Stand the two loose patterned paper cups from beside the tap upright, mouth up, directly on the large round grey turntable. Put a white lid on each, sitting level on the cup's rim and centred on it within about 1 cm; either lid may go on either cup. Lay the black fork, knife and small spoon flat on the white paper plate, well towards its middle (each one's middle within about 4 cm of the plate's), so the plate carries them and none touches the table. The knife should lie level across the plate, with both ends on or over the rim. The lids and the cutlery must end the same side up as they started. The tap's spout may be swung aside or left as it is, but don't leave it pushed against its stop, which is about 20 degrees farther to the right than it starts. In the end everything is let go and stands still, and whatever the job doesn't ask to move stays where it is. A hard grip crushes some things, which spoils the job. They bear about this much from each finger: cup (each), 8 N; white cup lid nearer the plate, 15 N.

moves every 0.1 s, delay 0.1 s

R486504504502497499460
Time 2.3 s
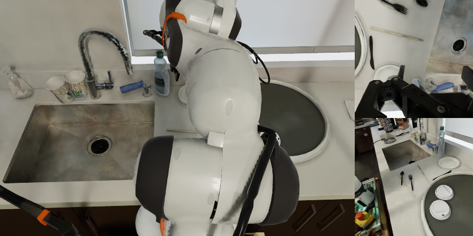C550 R509656418479598507404481481088e512588294

R472507508504494497460
R465509510505493496460
R458511511507492495460
R457512512507492495461
R457513512508492495471
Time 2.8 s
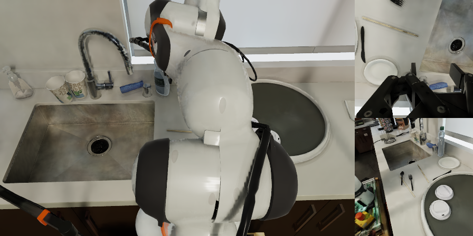C550 R499659421481598510405485472052e512588294

R467510510506494496480
R467510510506494496489
R466510512507493496500
R461512514508492495500
R468511512506494496500
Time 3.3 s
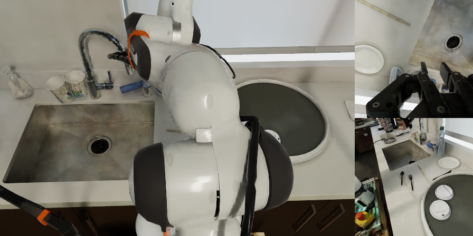C550 R484662425483597516408491462028e511588295

R466511512506494496500
R465511513507494496500
R461512515507493496500
R467510512506494497500
R465511513506494497500
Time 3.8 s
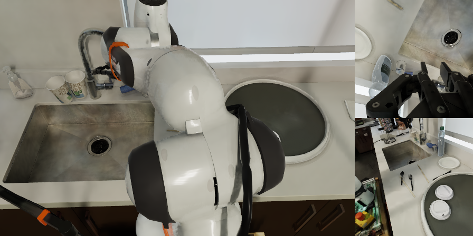C550 R469666429485596522412497452028e509588299

R464511514506494497500
R459512515507494497500
R466510513506495498500
R464510514506495498500
R463510515506494498500
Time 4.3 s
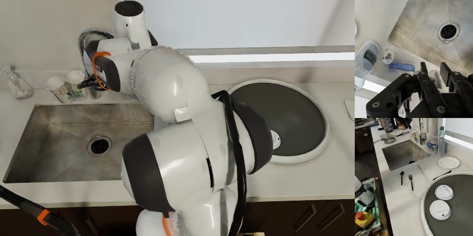C550 R455670432485595527417503445028e507587304

R458510516506494498500
R464508515505495498500
R462507516505495499500
R459507519505495499500
R455507521506494499500
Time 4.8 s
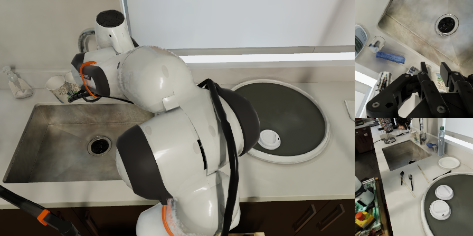C550 R442675435484593532422508438028e504587310

R461506519505496499500
R459507519504496500500
R457508520504496500500
R453508521505495500500
R459507519504496500500
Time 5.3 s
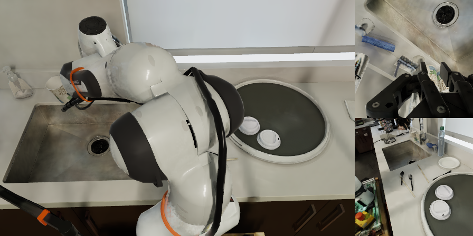C550 R429678439482591536426512434028e500588318

R457507519504496501500
R456507520504496501500
R452508521504495501500
R458507518503496501500
R456508519503497501500
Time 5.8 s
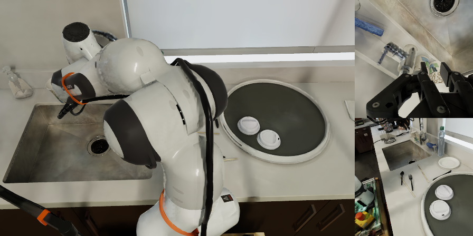C550 R414682443480590539431515430028e495590327

R454508520503497501500
R450508521504496501500
R457506519503497501500
R455507520503497502500
R454508521503497502500
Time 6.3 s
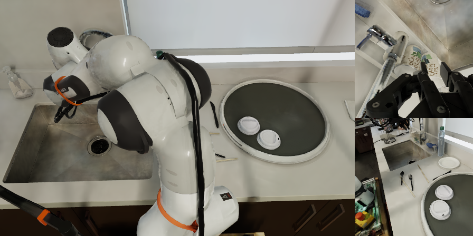C550 R400686446478588541434517427028e490594337

R450508522503497502500
R457507519503498501500
R455508520503498501500
R454508522503498501500
R452508523503498501500
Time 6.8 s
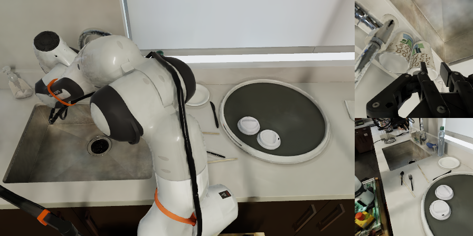C550 R386689449475587542437518424028e483599345

R459507521
R463507521
R468506519502500500500
R472504518
R475503516
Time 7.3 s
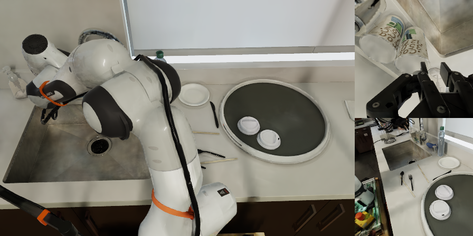C550 R372693453472586543439518423028e476606352

R479502515502501499500
R483501514
R486500513
R487500512501501499500
R488500511
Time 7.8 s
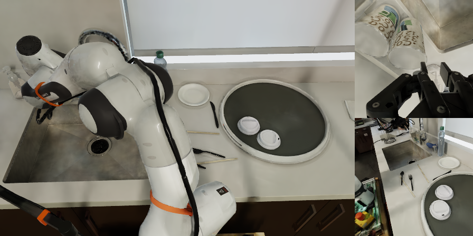C550 R366694455471585543440519422028e472611355

R488500510
R490500509
R492499508
R495498508
R497498508
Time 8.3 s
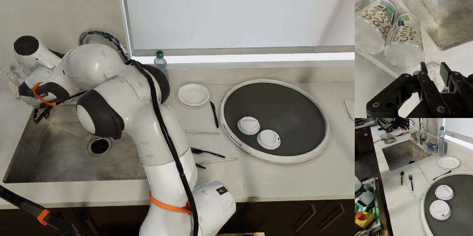C550 R363695456470585543440518422028e471613357

R498497507
R498498507
R498498506
R498499504
R499500502
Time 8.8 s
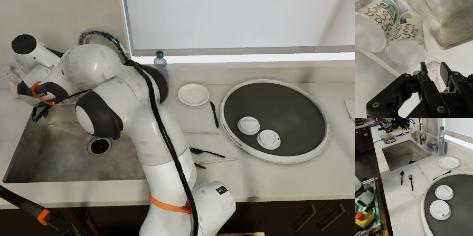C550 R363695458472585544439519423028e470614357

hold
hold
hold
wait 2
R499513506503500497500
R497526512505500493500
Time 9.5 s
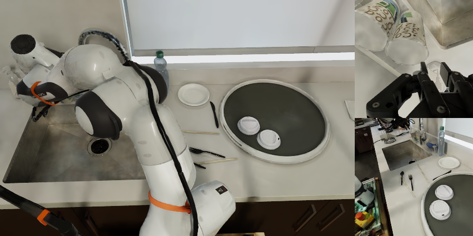C550 R362695459472585544439520423028e469615357

R494539517506500490500
R492536515505500492500
R488536518503500496500
R488534522
R491526522
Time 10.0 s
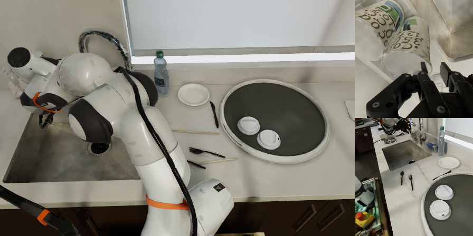C550 R361707462480585549441530425028e463622359

R492519519
R493510513
R494503508
R495499505501499500479
R497498503501499500479
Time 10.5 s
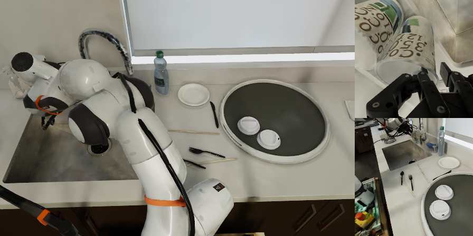C550 R360713467481585550441530426026e460629363

R498500502500499500482
R500501501500499500491
R501502501
R501503500
R501503500
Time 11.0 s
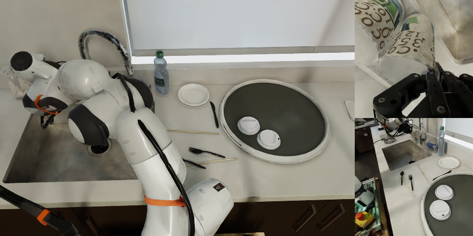C550 R359712468480584550441531426007e460629363

R501503500
R501503500
R501503500
R501503500
R501503500
R501503500
R501502499
R501502499
R501502499
R501502499
R501502500502500498500
R502502500504500496500
R502502501506500494500
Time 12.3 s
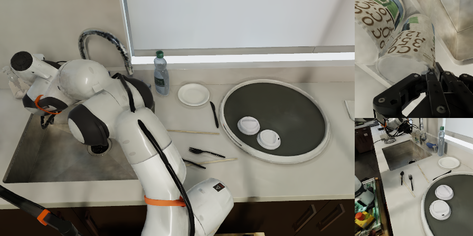C550 R359712468481584551441531425007e459629363

R502502501508500493500
R503501501509501493500
R503500502509503494500
R503499502509503494500
R504498501508503495500
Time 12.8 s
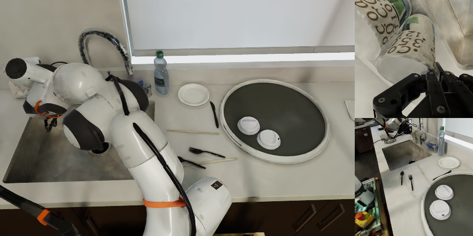C550 R359713468486581557447542427007e457630360

R503496500506504496500
R502493499505504497500
R501488497504504499500
R499483496503504499500
R496475492502504501500
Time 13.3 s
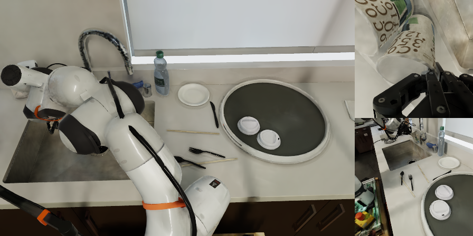C550 R359714468489578561449548429007e454630358

R493466489501504502500
R489452483500504502500
R486440477499504503500
R489448478498503503500
R495461482498502502500
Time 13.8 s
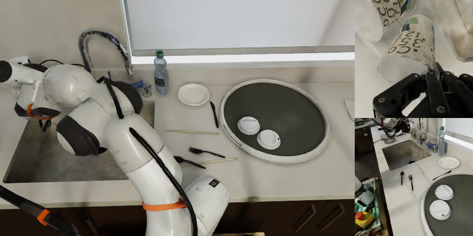C550 R355705465489578562447548430007e454628357

R501477488
R504487492
R504491493
R504491493
R503490493
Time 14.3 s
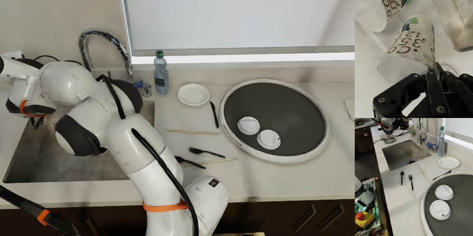C550 R353700463489578562446547430007e455626355

R503491493
R503493495
R504497496
R503501498
R502503500
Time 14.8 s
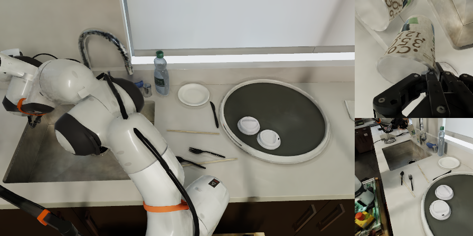C550 R354697461489579561445547430007e456624354

R500503501
R499501501
R498500501
R497499501
R497499501
R498499501
R498499502
R498499502
R498499502
R498499502
R498499502
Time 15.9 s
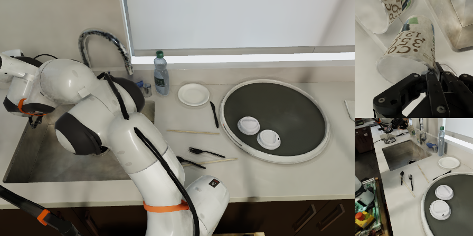C550 R355698461489579561446546430007e456623354

R499500502
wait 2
R513498496500505500500
R527497491500508500500
R530497490500509500500
R541496484499512500500
R548495480499514500500
R555494476499515500500
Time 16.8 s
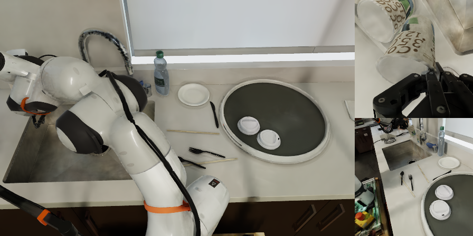C550 R360697461492579560440545433007e458619352

R549495477500513500500
R551494475500514500500
R554495474500514500500
R558495473500516500500
R551496476500513499500
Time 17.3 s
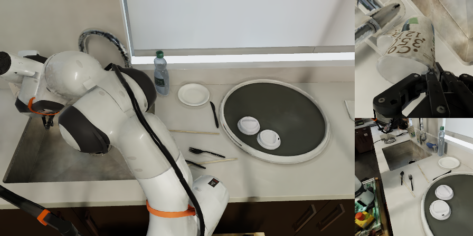C550 R374695456498580560431542442007e464610347

R552495476500514499500
R553494475500514500500
R557494474500516500500
R549495477500513500500
R551494476500514500500
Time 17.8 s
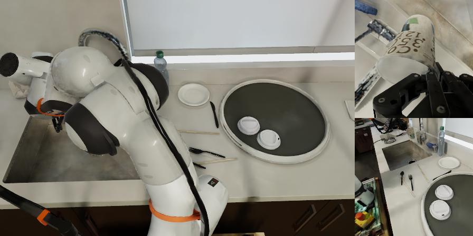C550 R389694450506581558422540451007e472602341

R553494475500514500500
R557494474500516500500
R548495477501513500500
R549494477501513500500
R551494476501514500500
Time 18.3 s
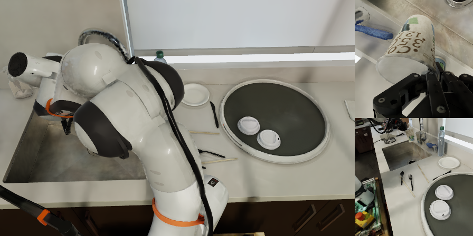C550 R403692445513582555416538462007e479597336

R556494475501516500500
R548495478501513500500
R549494478501513500500
R551494477501514501500
R555494476501515501500
